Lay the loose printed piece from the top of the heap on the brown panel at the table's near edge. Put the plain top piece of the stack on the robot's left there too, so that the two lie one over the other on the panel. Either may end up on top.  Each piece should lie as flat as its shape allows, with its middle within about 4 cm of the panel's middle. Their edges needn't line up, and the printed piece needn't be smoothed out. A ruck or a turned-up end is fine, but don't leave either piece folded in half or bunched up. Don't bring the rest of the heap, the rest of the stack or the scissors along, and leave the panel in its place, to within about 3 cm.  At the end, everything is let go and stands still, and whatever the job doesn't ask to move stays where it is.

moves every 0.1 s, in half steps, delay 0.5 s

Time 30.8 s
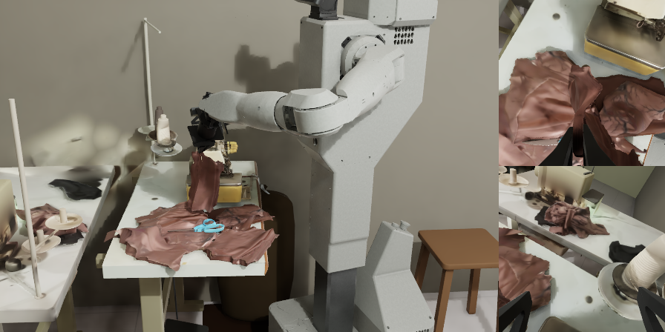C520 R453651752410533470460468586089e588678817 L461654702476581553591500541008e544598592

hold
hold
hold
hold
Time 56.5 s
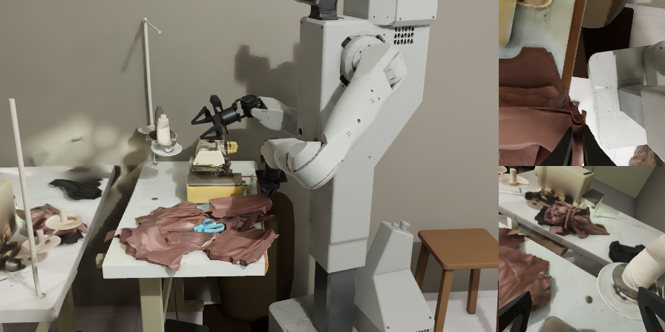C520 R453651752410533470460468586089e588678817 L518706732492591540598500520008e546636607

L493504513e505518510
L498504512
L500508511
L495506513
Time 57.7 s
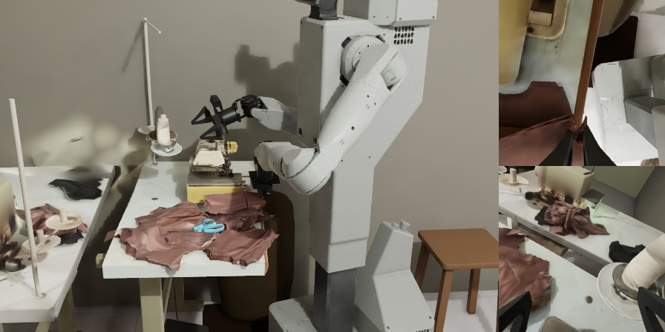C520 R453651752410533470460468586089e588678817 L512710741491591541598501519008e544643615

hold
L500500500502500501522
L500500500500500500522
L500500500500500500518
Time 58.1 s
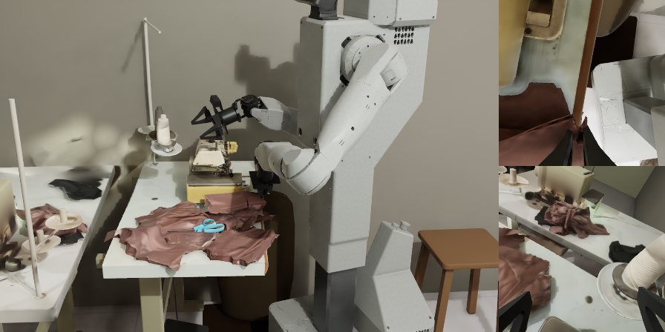C520 R453651752410533470460468586089e588678817 L513710742492591541598500519008e544643615

hold
hold
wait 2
L499464497500506500500
L500426494500512500500
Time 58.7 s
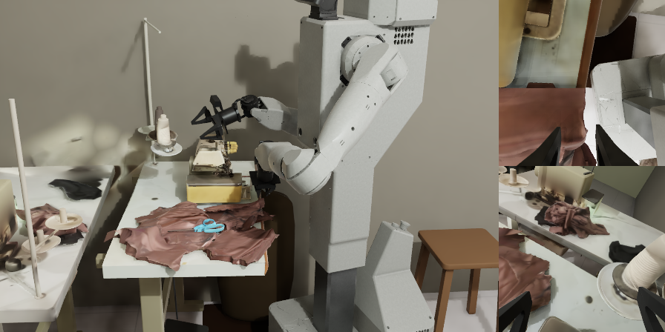C520 R453651752410533470460468586089e588678817 L513710742492591541598500519028e544643615

L489408490499518504500
L477414488497520509500
L480444484492524510500
L484468486490528511500
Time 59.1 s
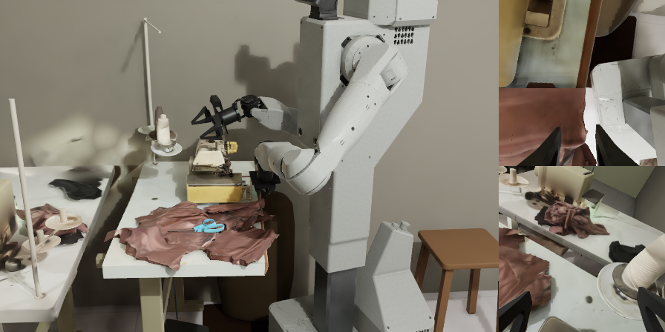C520 R453651752410533470460468586089e588678817 L513710742493591541598500518028e543641615

L486484486490534511500
L477488488489536513500e474466508
L473494486488534515500
L479500486489534513500
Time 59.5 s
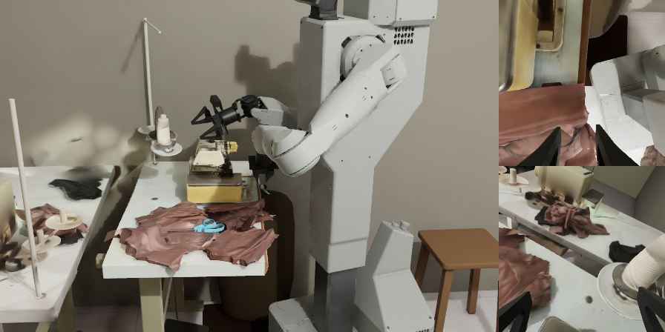C520 R453651752410533470460468586089e588678817 L512695740496591541600501507028e534628612

L483500488490536511505e488492509
L475498487489536513505e491496507
L477500488489534513500
L481500489489536513500
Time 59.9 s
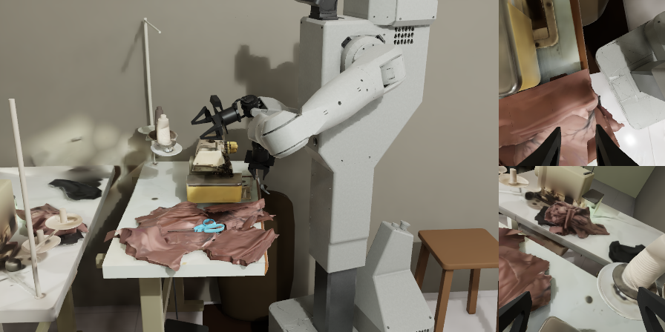C520 R453651752410533470460468586089e588678817 L509692737498594534598509483028e526617613

L479498488487536512500e490494509
L477498486489536513500e495502507
L481502489489534513500
L486502486488536511500
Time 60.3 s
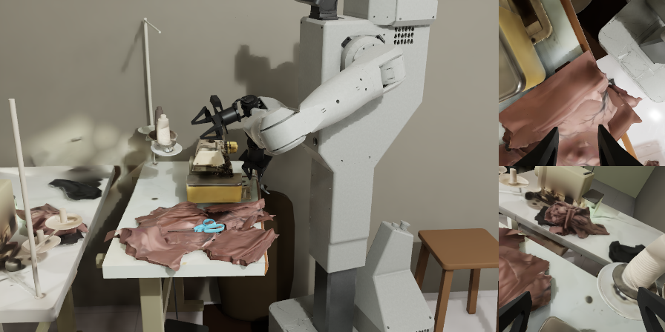C520 R453651752410533470460468586089e588678817 L506692734498596527590514458033e525616614

L481500487487536512505e495500507
L475496487489536513505e501506503
L479500486490534511505
L486504485488534511500
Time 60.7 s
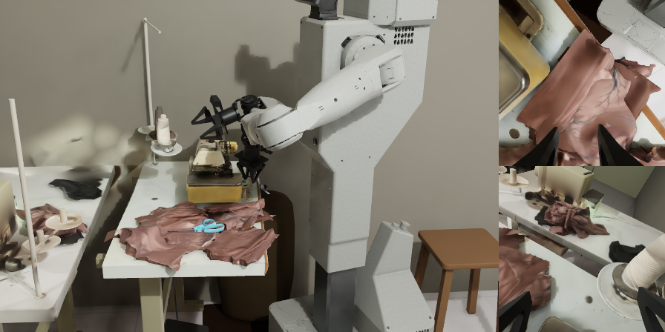C520 R453651752410533470460468586089e588678817 L502692731495598520574517435033e523614616

L489502488491522507500e509520499
L485496495493518508500e513530498
L493504495494520506500
L500512483490522503500
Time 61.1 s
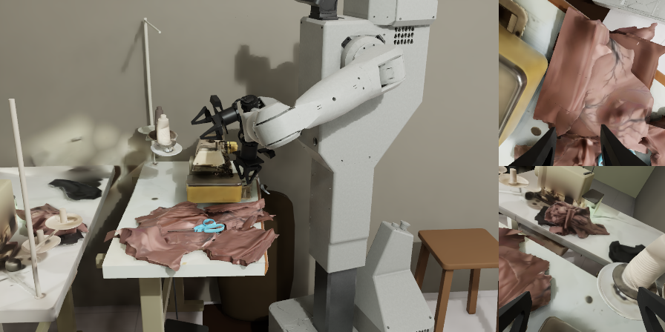C520 R453651752410533470460468586089e588678817 L498692729490599514553517417037e522614617

L490504486492522506500e517526493
L481496489492522510500e524536493
L488502492495522507500
L507516487494514500500
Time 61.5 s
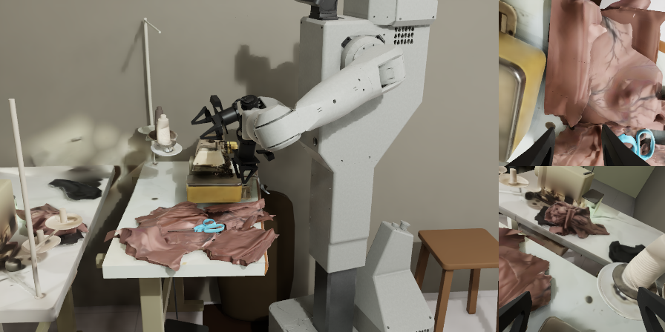C520 R453651752410533470460468586089e588678817 L495691728486598510537515408039e522615617

L500506494e516528497
L492496497e516526497
hold
L513512494
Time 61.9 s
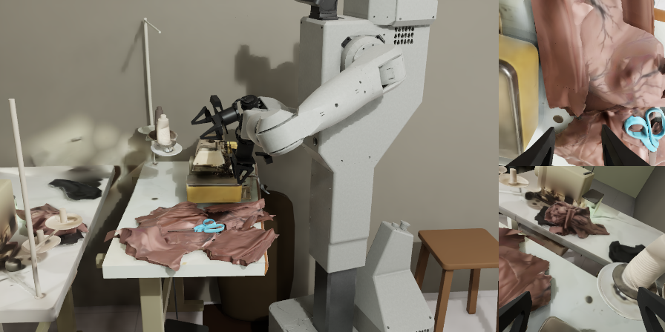C520 R453651752410533470460468586089e588678817 L492691726481598507521511403039e524618617

hold
hold
hold
L496526505498498499500
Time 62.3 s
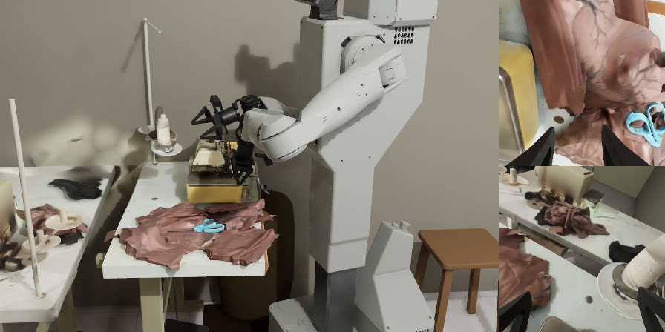C520 R453651752410533470460468586089e588678817 L492691724480598506517509402039e526622616

L494554511498496499500
L495572515496494499500e530584530
L507576524497496497500e540602536
L509574522497496497500e545602535
L509576522497496497500e542590536
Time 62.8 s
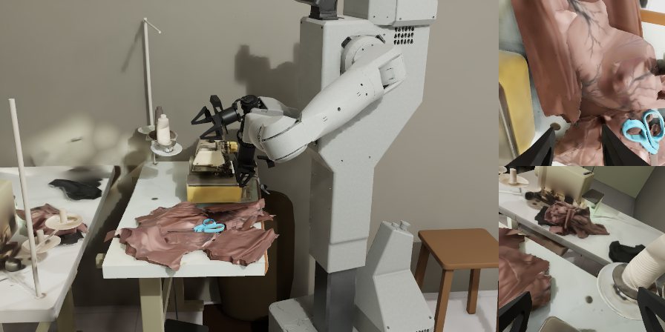C520 R453651752410533470460468586089e588678817 L493693724482598505517508402039e527623617

L509562516
L509540512
L498524506e535546515
L494520506e545556516
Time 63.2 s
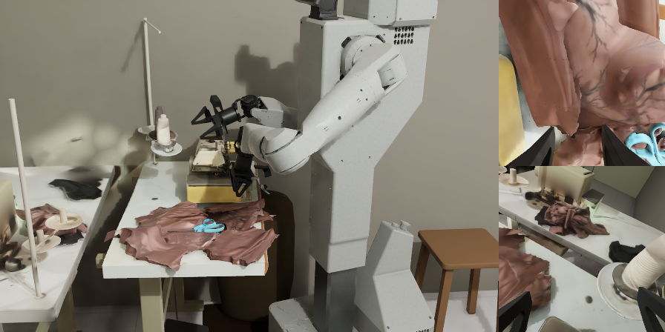C520 R453651752410533470460468586089e588678817 L490703725481598503520506402039e530632620

L506522506501498498461e538544513
L522524504500500494461
L514508503501500496475
L499498502502500501489
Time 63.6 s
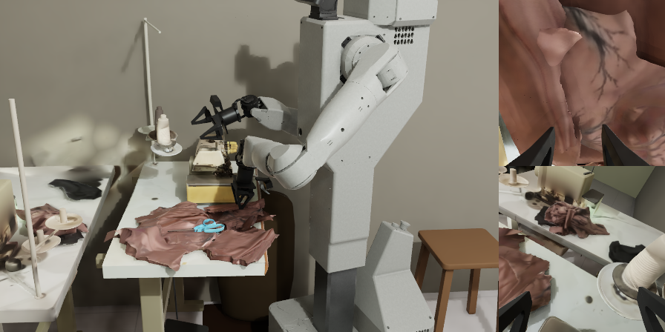C520 R453651752410533470460468586089e588678817 L491714727482598500522504403039e536644625

L499502502500500500492
L503504499498500499492
L502502501500500500492
L500486506
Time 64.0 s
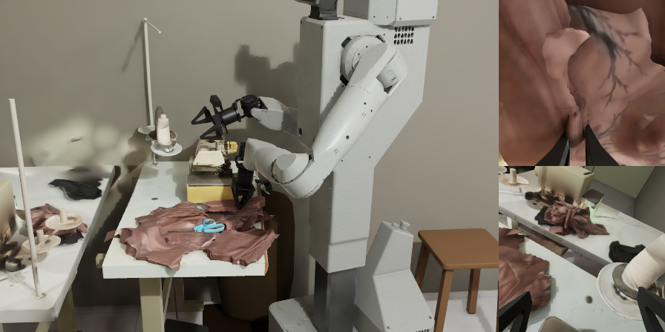C520 R453651752410533470460468586089e588678817 L491716728482598501522505403010e540650627

L498470512
L493460514e502512513
L489454519e500514517
L491470518
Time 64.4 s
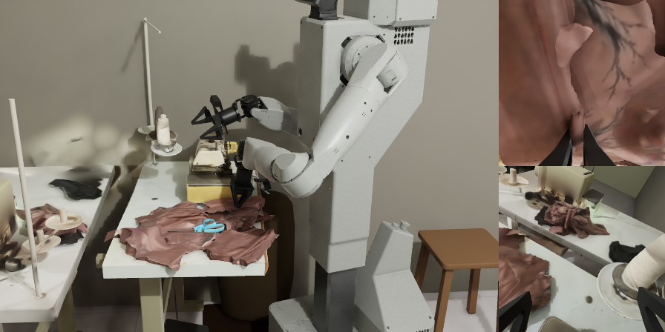C520 R453651752410533470460468586089e588678817 L491716728482598501522505403008e540650627

L507496509
L504500501
hold
hold
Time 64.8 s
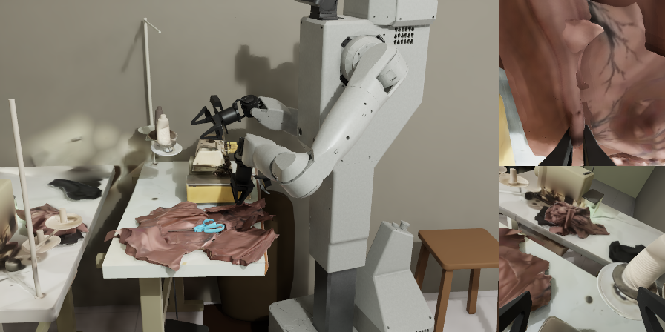C520 R453651752410533470460468586089e588678817 L490712728482598500523504403008e540650628

hold
hold
hold
L492482516
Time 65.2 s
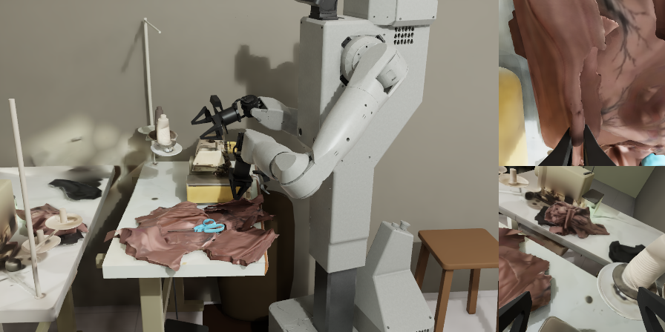C520 R453651752410533470460468586089e588678817 L489709730482598501523505403008e540651629

L487466531502500501492
L482452545506500502492
L475444542506498502492
L477444528504498501492
L479444522503498503492
L478452520503496503492
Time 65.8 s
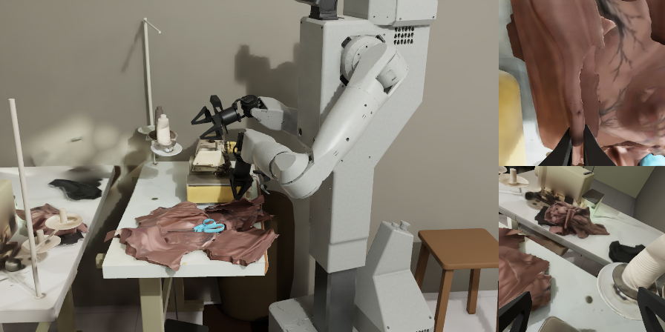C520 R453651752410533470460468586089e588678817 L490709731483599500523504403008e539651630

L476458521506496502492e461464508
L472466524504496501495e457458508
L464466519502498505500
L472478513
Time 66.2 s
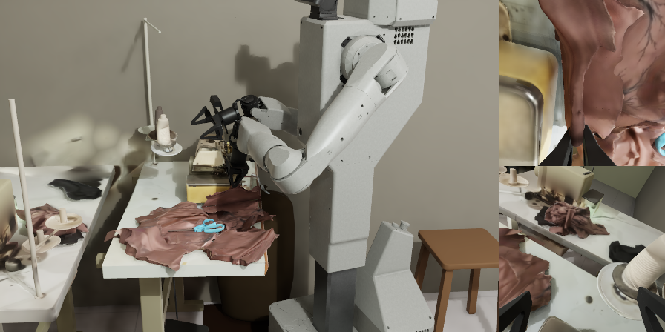C520 R453651752410533470460468586089e588678817 L486699738483598503523507403008e534650635

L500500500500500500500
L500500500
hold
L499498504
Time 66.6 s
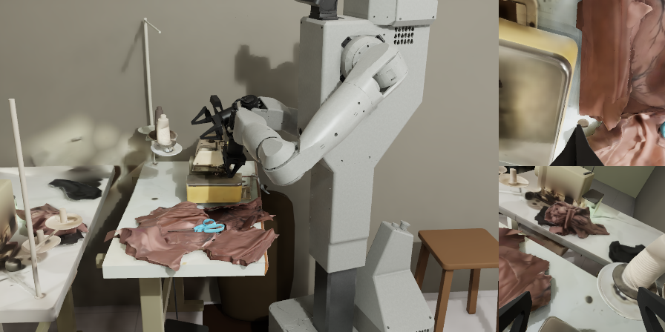C520 R453651752410533470460468586089e588678817 L483691741482598505525509404000e528645636

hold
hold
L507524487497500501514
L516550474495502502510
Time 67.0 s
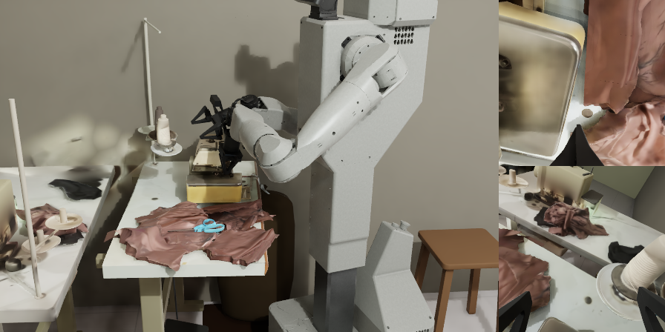C520 R453651753410532471460467586089e588678817 L480689742481598505525510404000e526643637

L522568463492502504518
L526574456491500501509
L522568457491500501516
L518564460491500501511
L518562462493500502515
L516558466493500502509e547536487
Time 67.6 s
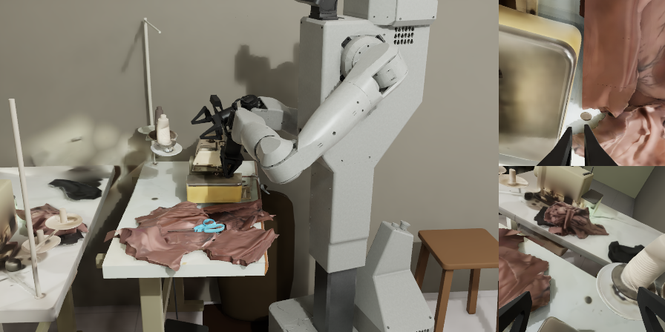C520 R453651753410532471460467586089e588678817 L482694741480598503524508403011e528644636

L514548473496500501505e549540494
L516542484
L515534488
L502526488
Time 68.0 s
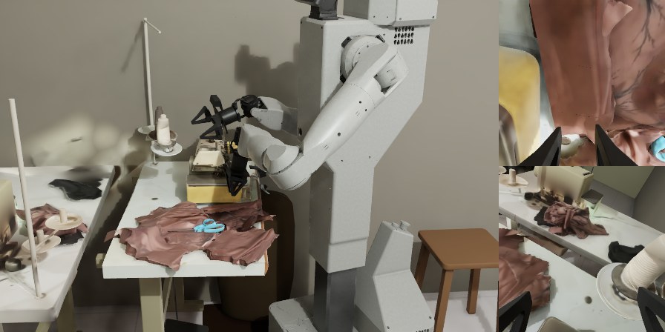C520 R453651753410532471460467586089e588678817 L486707733478598498523503403030e533648632

L497516490499500502463e525520500
L498508493500500500463e522518504
L506510496501498498477
L507512492498500499492
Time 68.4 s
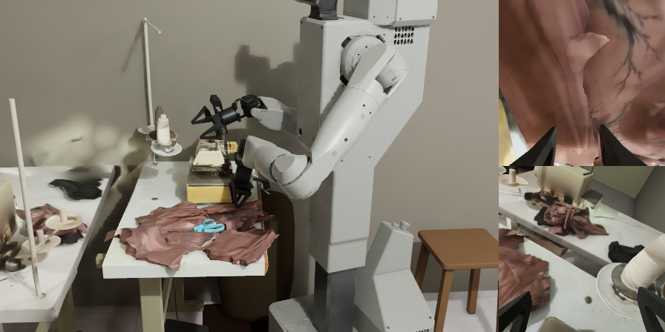C520 R453651753410532471460467586089e588678817 L490716730479598496522501403036e540653631

L505508493498500499492
L505508493498500499492
L502492501
L500476506
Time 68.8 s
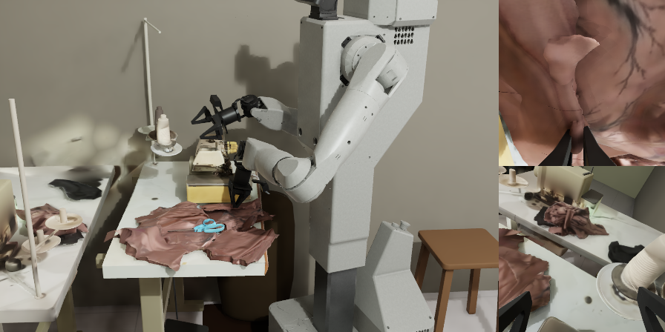C520 R453651753410532471460467586089e588678817 L488717729477597496522502403008e543655631

L498462512
L494456517
L488466515e494502511
L487478512e499504510
L493490508
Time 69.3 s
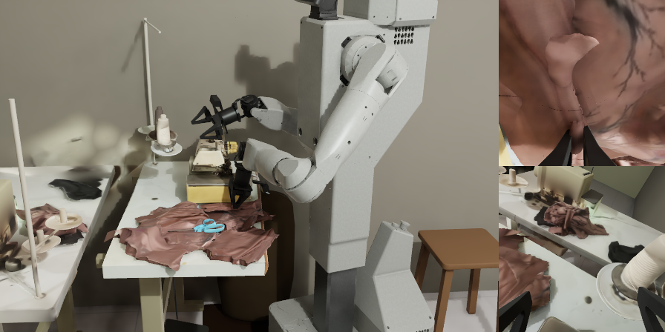C520 R453651753410532471460467586089e588678817 L488717729477597496522501403008e543655631

L497494509
L497492509
L497494508
L498496506
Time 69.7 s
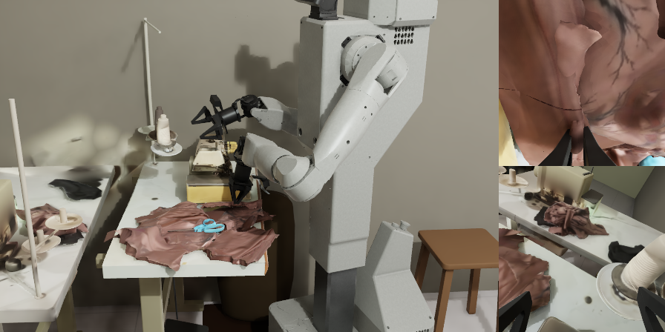C520 R453651753410532471460467586089e588678817 L489713729479598494523499403009e542655632

L498496506
L498496506
L498498506
L499498504
L499498504
L499498504
L499498504
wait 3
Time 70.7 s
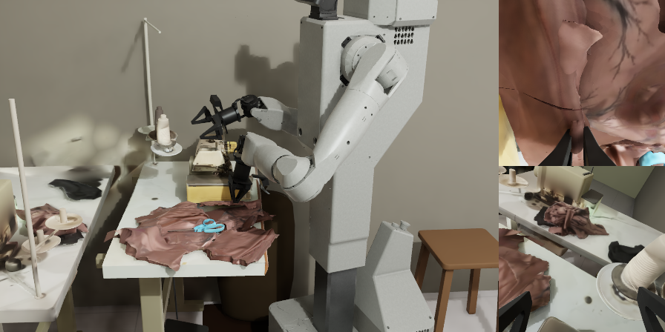C520 R453651753410532471460467586089e588678817 L488712729478597494523499403009e542655632

hold
hold
hold
hold
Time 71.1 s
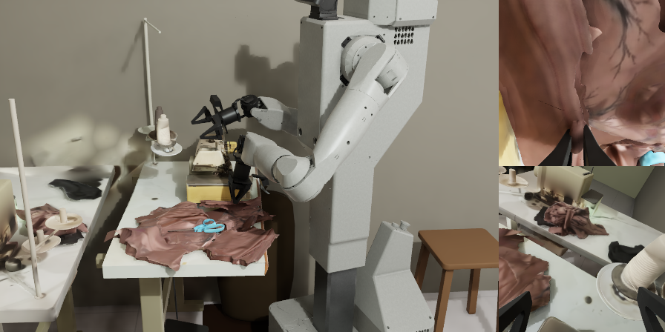C520 R453651753410532471460467586089e588678817 L488712729478597494523499403009e542655632

hold
hold
L497484514
L494470528
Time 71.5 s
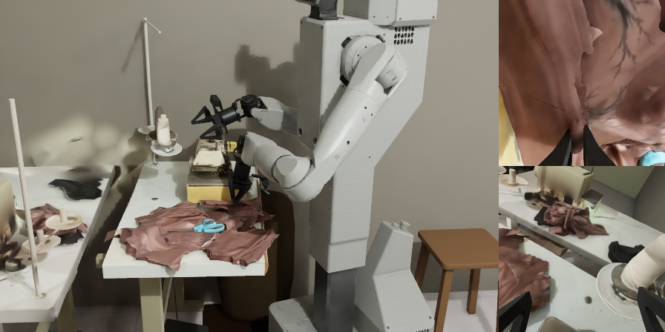C520 R453651753410532471460467586089e588678817 L488712729478597494523499403009e542655633

L490458539
L489456549
L491454543
L492452533e460470511
L504462482492498497492e467460486
L498462457490498499492
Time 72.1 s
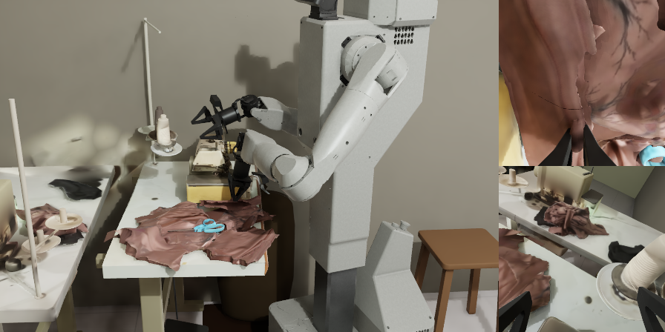C520 R453651753410532471460467586089e588678817 L488709730479597492523497403009e540655635

L497468437489496500492
L506480428490496499492
L515492422491498497492e503458437
L515496422491498497492e504454436
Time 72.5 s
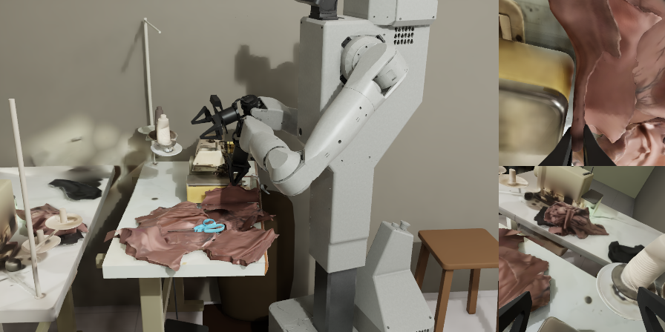C520 R453651753410532471460467586089e588678817 L487699743478598500521505402009e534653639

L505498419492498499492
L501500420493496502492
L512516417492496497492
L516520419491496497492
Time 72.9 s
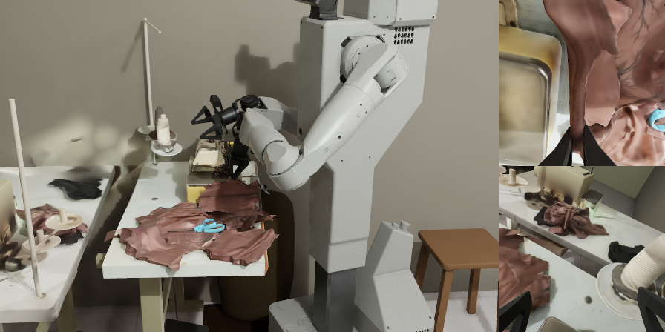C520 R453651753410532471460467586089e588678817 L487692736477597499521504402009e532647633

L515524421491496497492e533484448
L516528425491498497492e536486451
L516532425491498497492
L511532426490498499492
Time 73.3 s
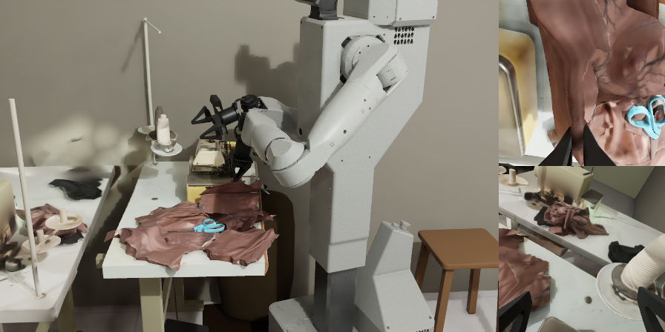C520 R453651753410532471460467586089e588678817 L489691726476597500521505402009e535642623

L515536429491498497492
L518540430491498497492
L516542436492496497492e556518473
L514540443492498497492e553522481
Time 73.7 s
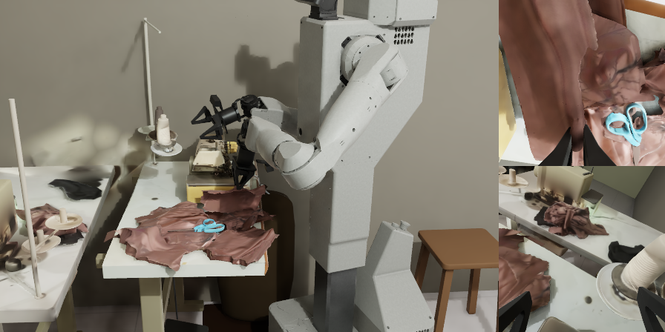C520 R453651753410532471460467586089e588678817 L491694717477597499522504402009e541640615

L519538454493498495492
L519528464491498495492
L506518464491496497492
L506520466492498497492e525512494
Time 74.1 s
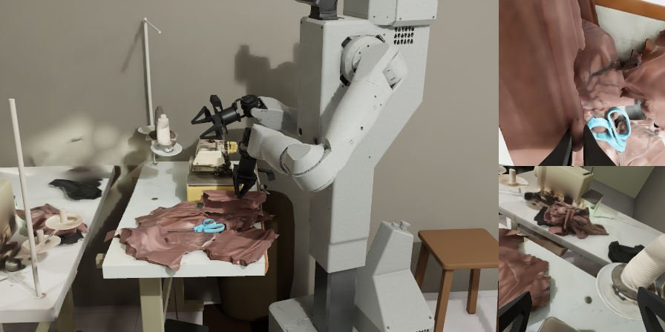C520 R453651753410532471460467586089e588678817 L492699708476597499521504402009e547639609

L506520464492498497492e529516495
L513524464493496495492
L515528465491498495492
L510522465491498497492
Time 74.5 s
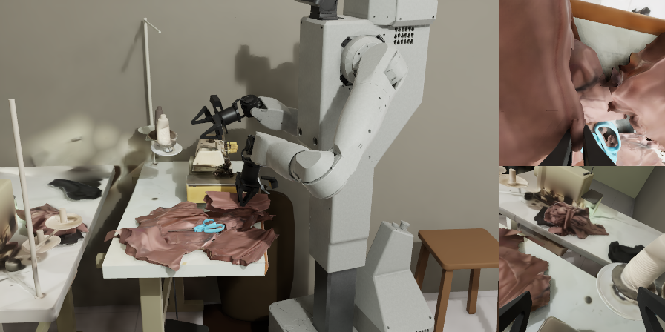C520 R453651753410532471460467586089e588678817 L495704705477597499521504402009e554642607

L509518467491498497492
L506512470492498497492e518506496
L507512473492498497492e517506495
L511512474493498495492
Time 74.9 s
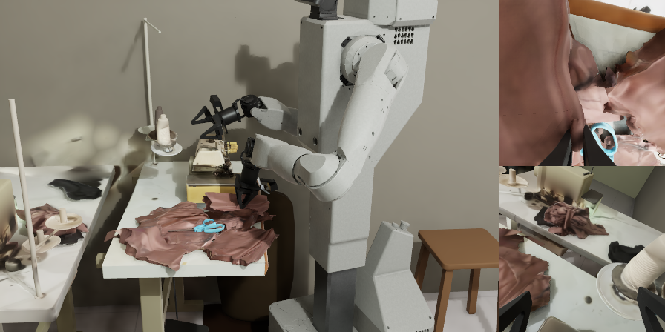C520 R453651753410532471460467586089e588678817 L494706703476597499522505402009e557644607

L509510474491498497492
L506508472491498497492
L505506480494498498492
L501504490
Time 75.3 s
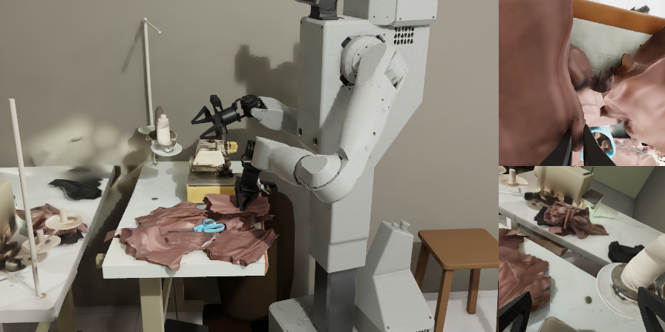C520 R453651753410532471460467586089e588678817 L494707702476597499521504402009e558645607

L502502494
hold
hold
hold
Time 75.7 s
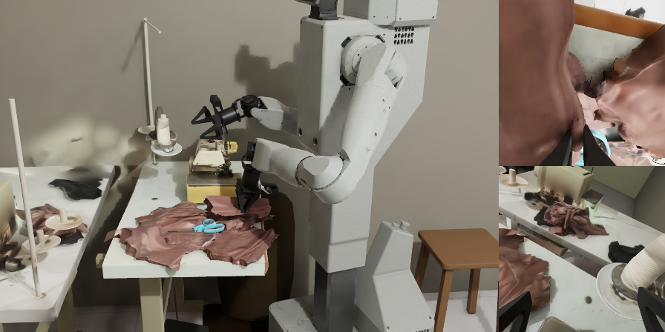C520 R453651753410532471460467586089e588678817 L495708700477597497522502403009e559645606

hold
L505488493
L509476486
L509470480
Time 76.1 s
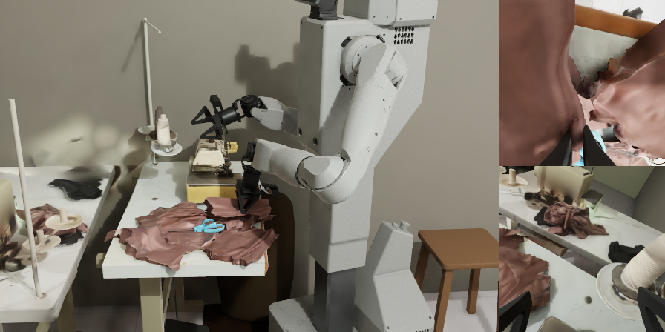C520 R453651753410532471460467586089e588678817 L495708699478597496523501403009e560645606

L507468481
L504486482
L505504485
L507520492
L505524498
L506524500
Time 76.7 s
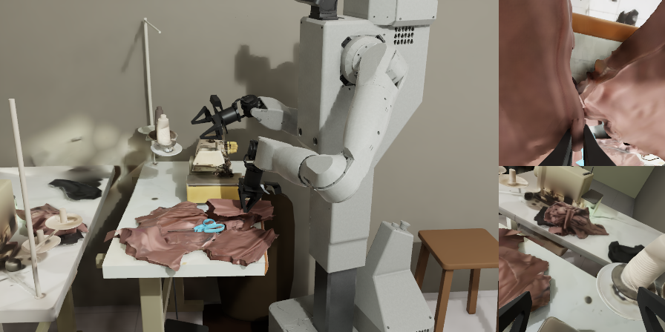C520 R453651753410532471460467586089e588678817 L498706696478598495522500403009e561643604

L504514501
L499510502e511514506
L499512504e512516508
L502518505
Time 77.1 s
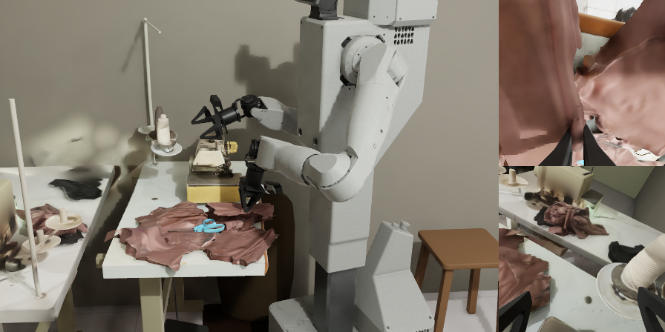C520 R453651753410532471460467586089e588678817 L498705694477597495523500403009e563642602

L501516504
L496512505
L496506505
L500502506
